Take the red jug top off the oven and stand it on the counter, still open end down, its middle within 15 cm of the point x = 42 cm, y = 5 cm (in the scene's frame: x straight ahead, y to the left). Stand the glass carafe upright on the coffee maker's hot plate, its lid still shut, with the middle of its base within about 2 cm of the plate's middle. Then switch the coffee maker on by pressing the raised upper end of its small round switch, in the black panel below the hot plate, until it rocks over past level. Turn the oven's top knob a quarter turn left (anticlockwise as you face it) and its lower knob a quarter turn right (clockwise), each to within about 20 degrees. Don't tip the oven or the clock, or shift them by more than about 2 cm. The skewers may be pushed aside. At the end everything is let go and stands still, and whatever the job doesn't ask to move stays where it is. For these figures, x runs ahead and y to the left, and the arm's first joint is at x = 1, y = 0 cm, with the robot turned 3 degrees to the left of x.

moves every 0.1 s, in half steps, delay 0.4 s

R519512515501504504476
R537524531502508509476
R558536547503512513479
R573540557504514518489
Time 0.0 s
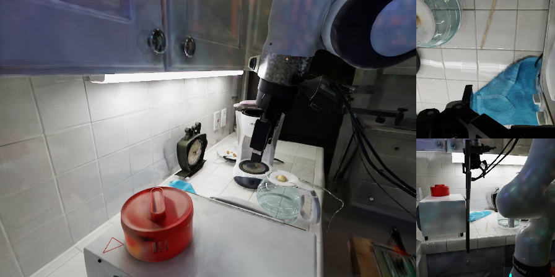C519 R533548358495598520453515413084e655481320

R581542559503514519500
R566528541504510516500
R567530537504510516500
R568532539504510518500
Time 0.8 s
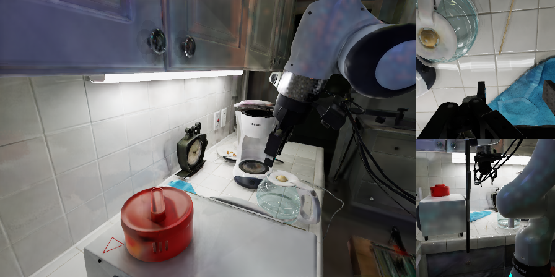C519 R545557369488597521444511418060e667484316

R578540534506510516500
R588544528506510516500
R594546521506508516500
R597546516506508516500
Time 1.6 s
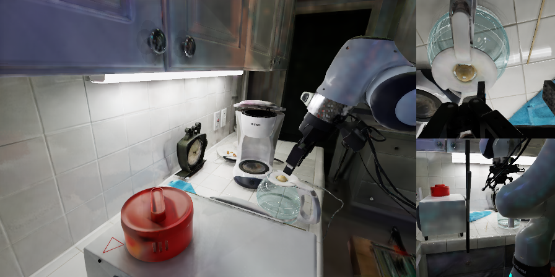C519 R564569379479595523433503426060e683491307

R554522508508502508500
R547518509508502508500
R537512508507502506500
R531510508507500506500
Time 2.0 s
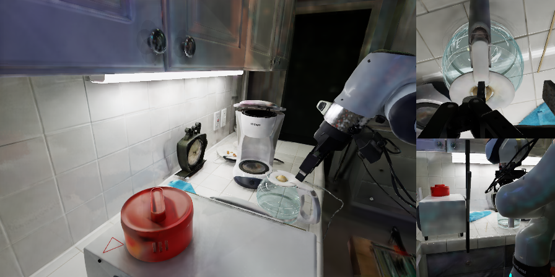C519 R573574379476594524431501428060e691498302

R526508509505498504500
R526508511505498504500
R526508511
R526508511
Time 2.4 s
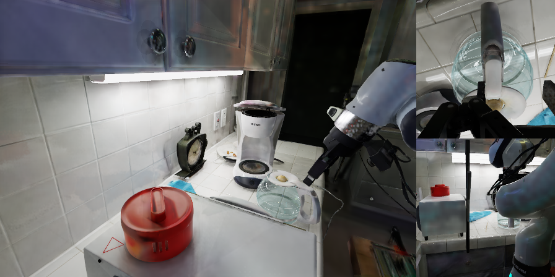C519 R579577379474593526429500429060e696503298

R524506511
R520502510
R516500509
R514498510
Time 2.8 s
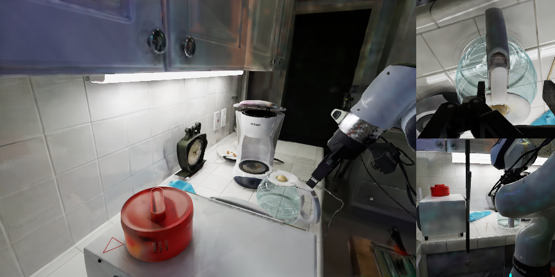C519 R581579379473593526430499429060e698506296

R512498509
R512500509
R512500509
R510500509
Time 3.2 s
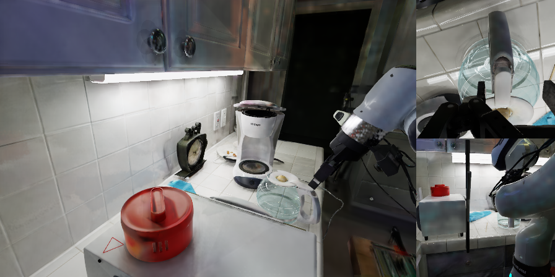C519 R583580379473593526430499429060e699507295

R505498505
hold
hold
hold
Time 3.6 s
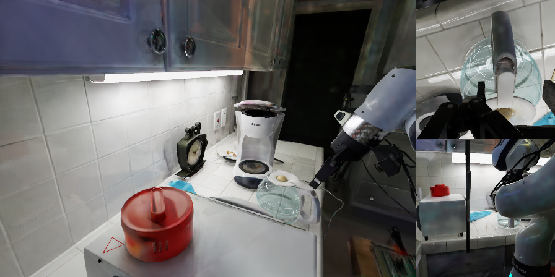C519 R584580380473592527430500429060e699508294

hold
hold
R497510503
R495518505
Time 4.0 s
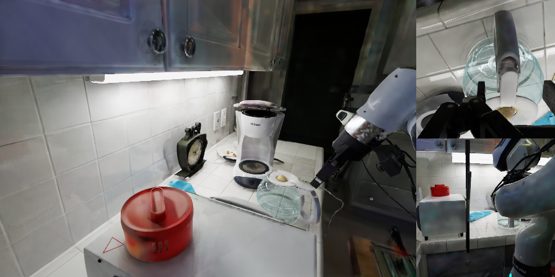C519 R584579381472592528430500429060e700509293

R492532508
R489542511500500500500
R486548513e562490668
R477554502e567496688
R464556488492498506500e550498675
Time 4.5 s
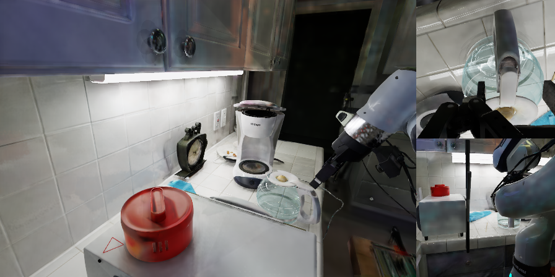C519 R584580381471592528430500428060e701509295

R466552489493500504500
R479538494
R487532503
R490528506
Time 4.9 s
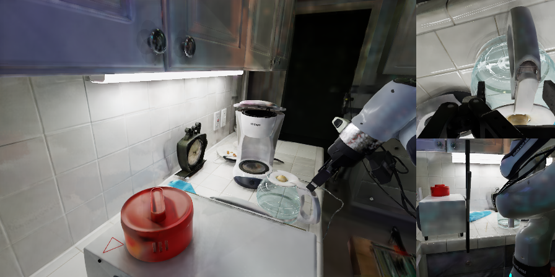C519 R585585386472591531431504428060e706508307

R491528504e480478536
R491530504e481478538
R490524499498504499500
R488520499
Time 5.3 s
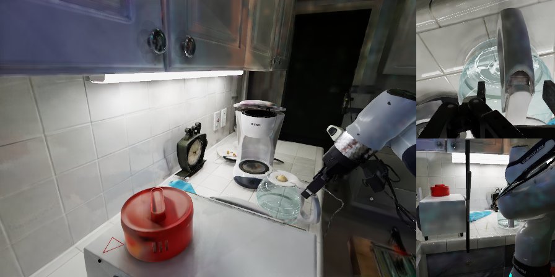C519 R581591385469591529432500426060e709508323

R487520501
R490520499
R492518498
R494514498497504497500
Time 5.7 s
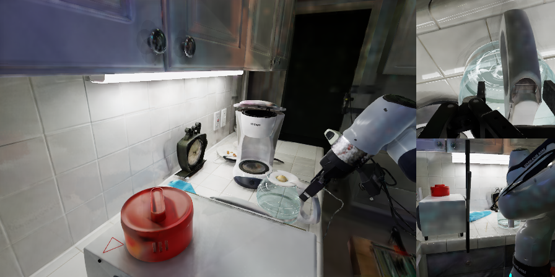C519 R581594386469591529432501426060e707506326

R495510496497504497500
R494508498
R494504500
R495500503
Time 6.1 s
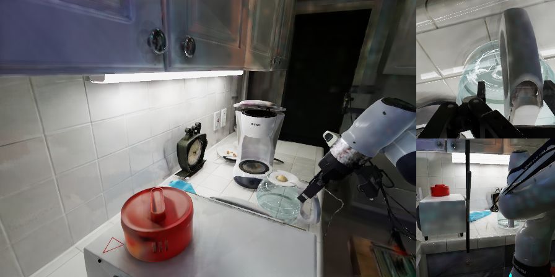C519 R580596386469590529432501426060e706505327

R496496507
R498494508
R500496506
hold
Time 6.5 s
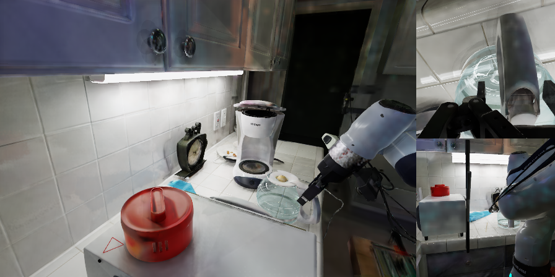C519 R580597385470591528432500427060e705504328

hold
hold
hold
R503500497500500500488
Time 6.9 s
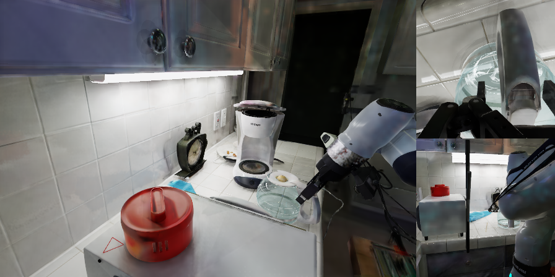C519 R579597386470591529431500428060e704503329

R505500495500500500488
R505500495500500500460
R505500495500500500460
R505500495500500500460
R505500495500500500462
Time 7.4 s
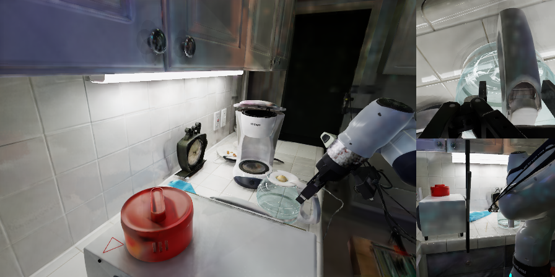C519 R579597386470591529431500428057e704503329

R505498497500500500471
R504498495500500500473
R503498497500500500473
R501500496500500500472
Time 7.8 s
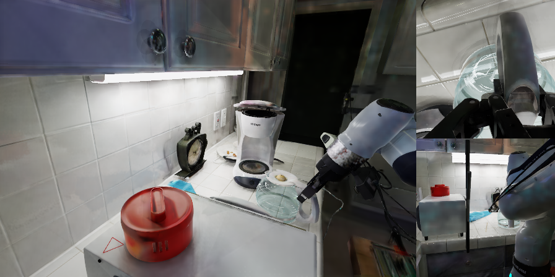C519 R579597386470591529431500427028e705503330

hold
hold
hold
hold
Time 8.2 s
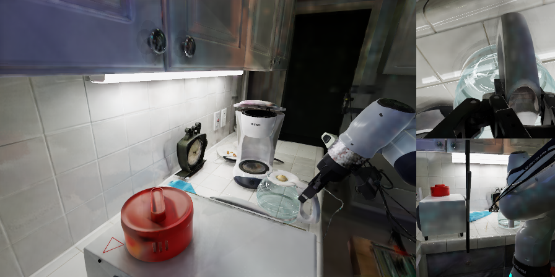C519 R580597386471591529431501427028e706505330

R498486501
R498472501
R498452501
R496430501
R489418511
R484416522
R475430545
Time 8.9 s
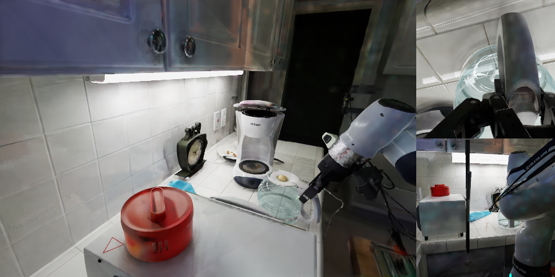C519 R580597385471591529431501428028e707506331

R470446558e472472534
R470462556e465466536
R470476556
R473482555
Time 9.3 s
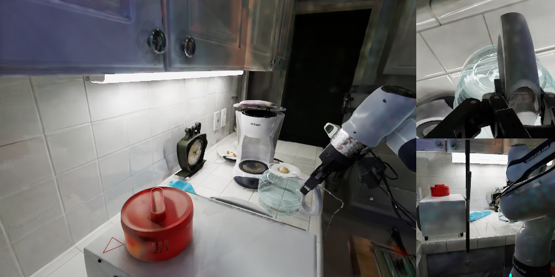C519 R580589386471591529430500429028e711510332

R473484553
R474482551
R473482545
R475484537504494501490
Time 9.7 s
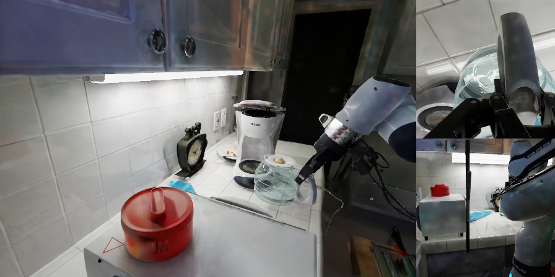C519 R577584392470591528430499429028e709508336

R476484535503494503490
R474484534503494503490
R474484536505494504490
R472484536505494504490
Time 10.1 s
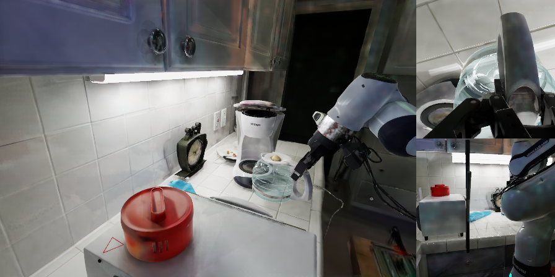C519 R576584397472592528429500429028e705505339

R475484532505494504490e477482515
R476484527505494504490e480486513
R479484523505494504490
R480484519505494504490
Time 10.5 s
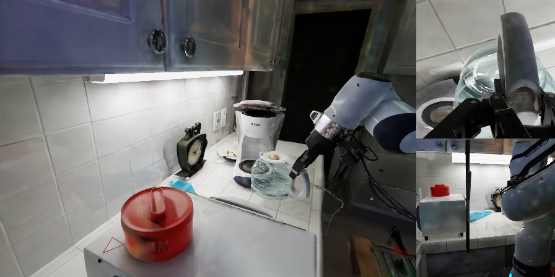C519 R575584399472592527429500430028e704503340

R482484520505494504490
R482484520505494504490
R485486517503496503490
R489492511
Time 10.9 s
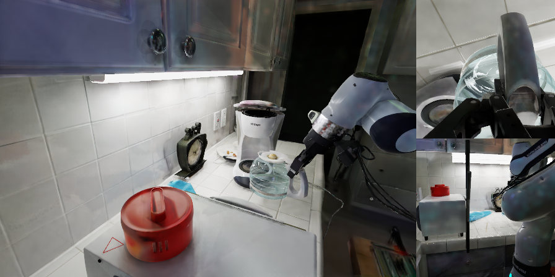C519 R574584400472592527429500429028e702503341

R494496507
hold
hold
hold
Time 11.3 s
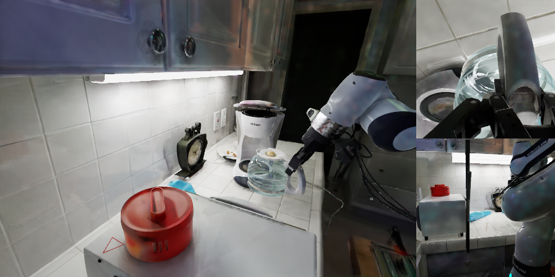C519 R573582402471591528430500428028e702502342

R501500496
R501500496
R501500496
R499500496
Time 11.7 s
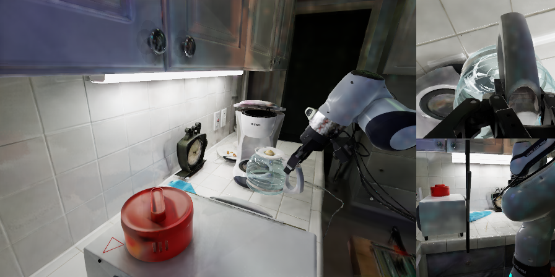C519 R572582403471591529431500428028e700501342

R499500496
R499500496
R501500496
R499500510500504500490
R498500524500510500490
R495500548500518500490
R494502569500524500490
R492502583501530498490
R490504589501532496490
R488506584501528496490
R485506579503522497490
R484508574503514497490
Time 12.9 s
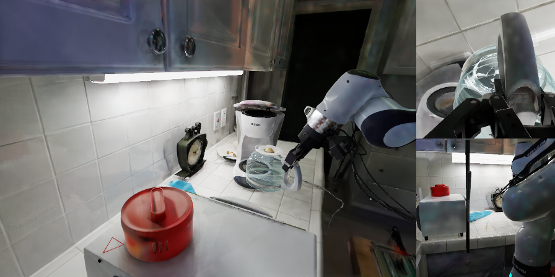C519 R572582407470591529428499431028e699500342

R487508571501510496490
R487506569501508496490
R488504567501504496490
R489504563
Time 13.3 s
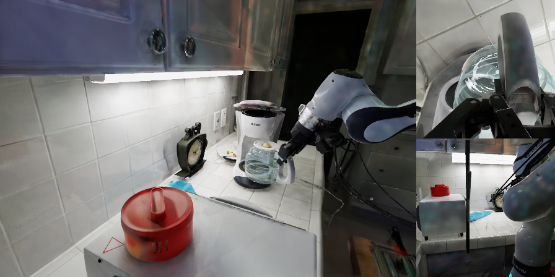C519 R571582420474591533420499440027e690494345

R491504558
R493502542
R494502536
R494502531
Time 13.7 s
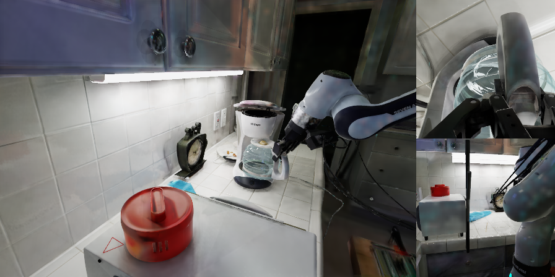C519 R570583429475591533418498443027e684491348

R494502529
R494502529
R496502528
R496502528
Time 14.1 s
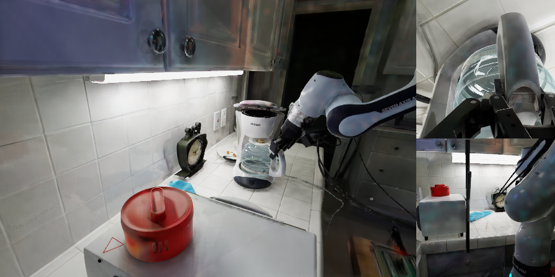C519 R569583434476591533418499443027e680490350

R496502522e469488498
R497504520e469488498
R497504520
R499504518
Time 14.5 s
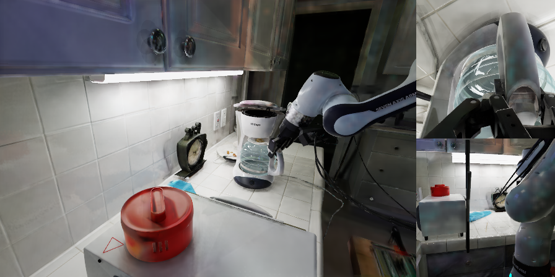C519 R569583437476591533418499443028e677490352

R500504515
R501504511
R500504508
R500504506
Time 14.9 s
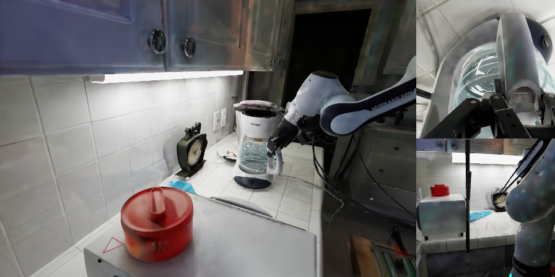C519 R568583439476591533418499443028e675489352

R500504506
R501504504
hold
hold
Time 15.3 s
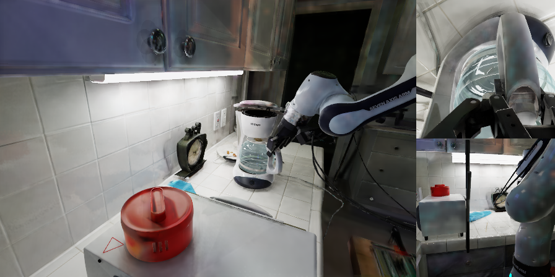C519 R568584440476591534418499443028e674489352

hold
hold
hold
hold
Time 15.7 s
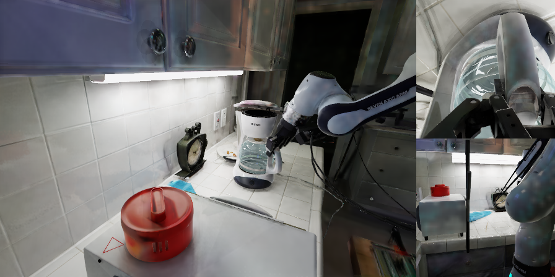C519 R568584441477591534418500443028e673488352

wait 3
R502502499500500500526
R502502499500500500527
R502502499500500500527
R501502496500500500519
R499500496500500500510
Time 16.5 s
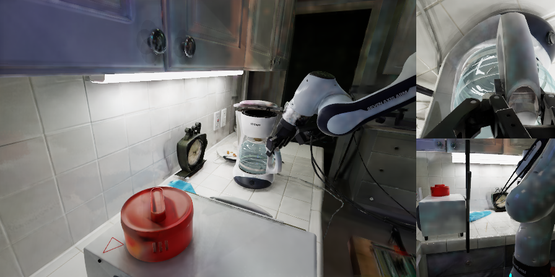C519 R568584441477591534418500443028e673488352

R497500495
R499500496
R499500496
R499500496
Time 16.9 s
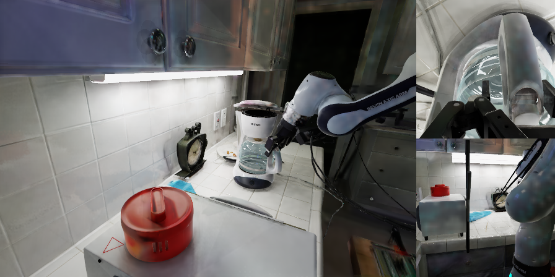C519 R569584441477591534417500444053e673488352

R499500496
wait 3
R506478493
R512460487
R521430475
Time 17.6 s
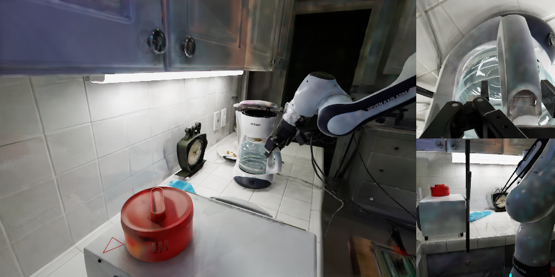C519 R568584441477591534418500443054e673488352

R534408466
R524402451499498502530
R511406439499494504530
R488432430498488506527
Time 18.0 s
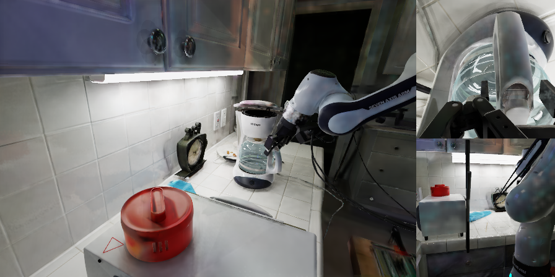C519 R568581440476591534418500442054e675488351

R469458423498482506518
R459478421496478505510
R468492435495482503500
R462492436497480503500e507506504
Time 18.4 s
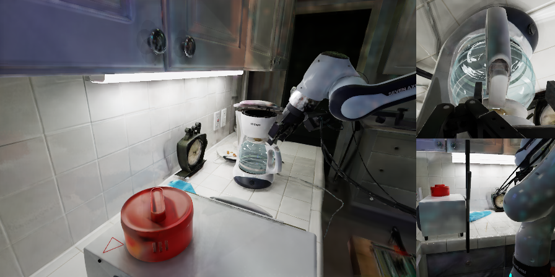C519 R568567434474590536420500440070e684491347

R454488434497478503500e505504505
R443484426498474506500
R452488441498480506500
R450488441498478506500
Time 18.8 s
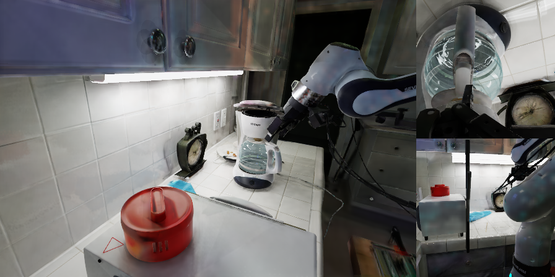C519 R562562424467588534425498433083e688494347

R449488436498476508500
R441484428500474508500
R454488442498478506500
R452488439498478506500
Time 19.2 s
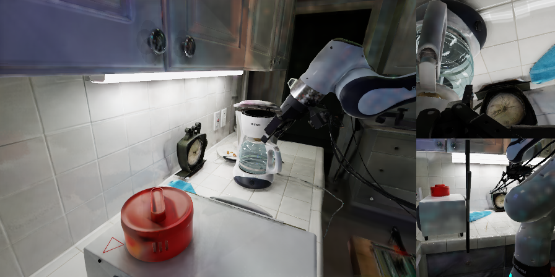C519 R554560415462587531433497426083e688494348

R447486438498476508500
R440484430500474508500
R452488441498480506500e485496510
R452488439498480506500
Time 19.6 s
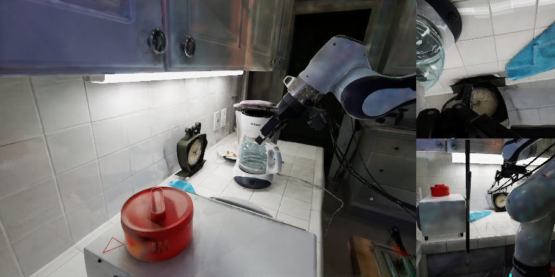C519 R546557406455585528441496419083e687494351

R448486438500478506500
R439486434500474506500
R448492446501480504500
R446492446501480504500
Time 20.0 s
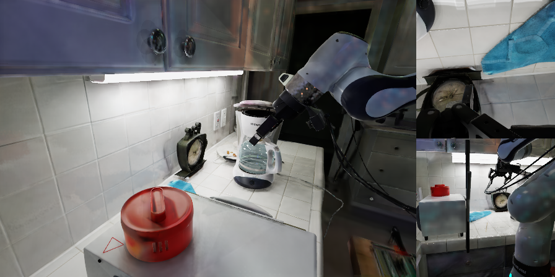C519 R539555398450583524450494414083e686494353

R441490444501478504500
R434486438501476504500
R444488454501480504500
R442488453501480504500
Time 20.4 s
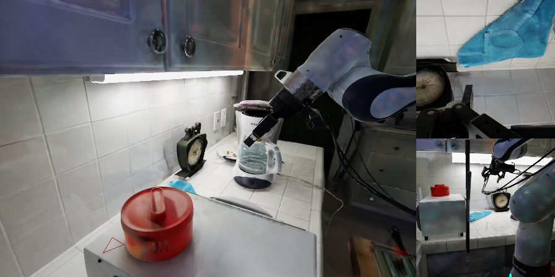C519 R531552388443580518460493408083e684494355

R439488450503478505500
R433486442502474507500
R444490456501480504500
R444492454501478504500e451484505
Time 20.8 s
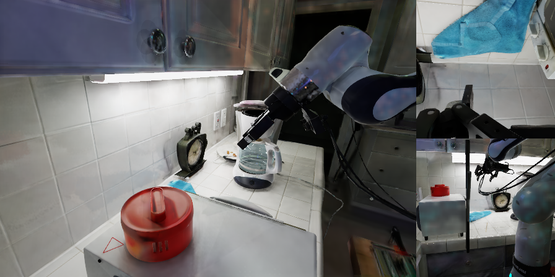C519 R523550378439578513471493405083e680493358

R441490449503476505500e449484505
R436490439504474507500
R445494452503480505500
R446496448503478505500
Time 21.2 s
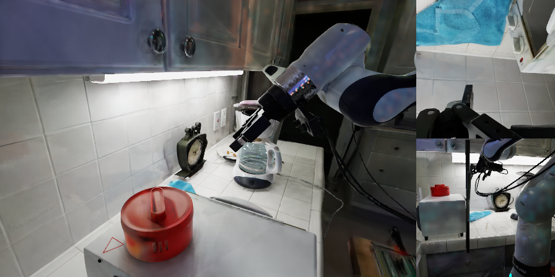C519 R516547369435575507482493402083e675492360

R445494444504476507500
R439490434504472507500
R450494449503478505500
R448494446505478505500
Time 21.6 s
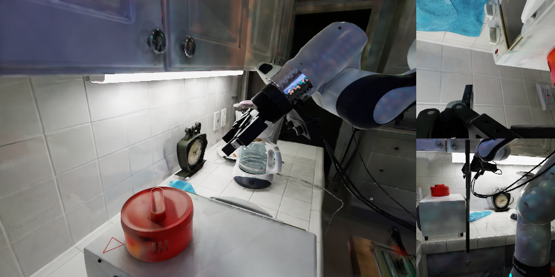C519 R509546359431573500494494400083e670491361

R447494442504476507500
R442494430504472509500
R451496445504478507500
R451496445504478507500
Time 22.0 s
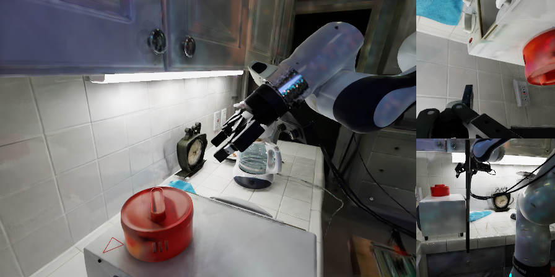C519 R503544349429570492506495400083e664490363

R454494450504480507500
R455494452505482505500
R458496457503484505500
R463496469503488505500
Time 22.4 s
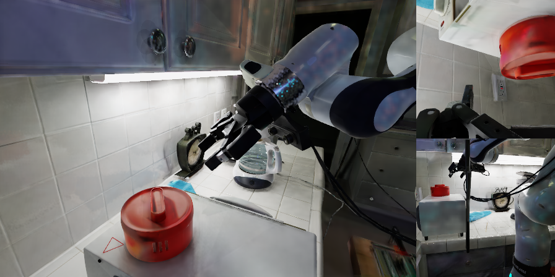C519 R497543339427567484519497402083e657490365

R465498476503492503500
R470502481
R471502484
R473502486
